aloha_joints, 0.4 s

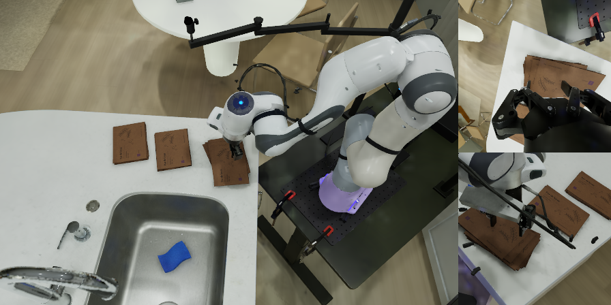R joints -42 -19 -2 -150 -22 137 -12, 281 -331 66, -9 -25 -96, 28 92 -27, 77. Camera 681 196 1039, -33 -44 -84, -81 59 1
[-0.732, -0.329, -0.039, -2.626, -0.388, 2.391, -0.210, 0.88]

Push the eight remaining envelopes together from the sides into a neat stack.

[-0.721, -0.434, -0.195, -2.751, -0.246, 2.389, -0.472, 0.95]
